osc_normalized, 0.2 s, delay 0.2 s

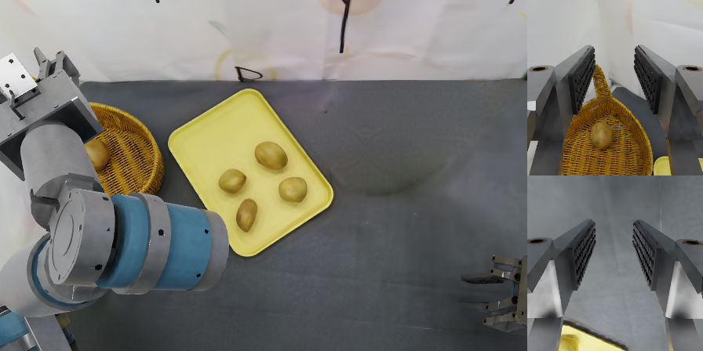R 312 -250 91, 3 20 -98, -98 21 2, 31. L 518 350 356, 63 61 -48, 66 -75 -7, 33. Camera 262 -3 768, 30 12 -95, 9 -99 -9

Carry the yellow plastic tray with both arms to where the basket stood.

[0.000, 0.000, 0.000, -0.001, -0.001, 0.004, 0.31, 0.027, -0.164, -0.421, -0.198, 0.069, -0.126, 0.23]
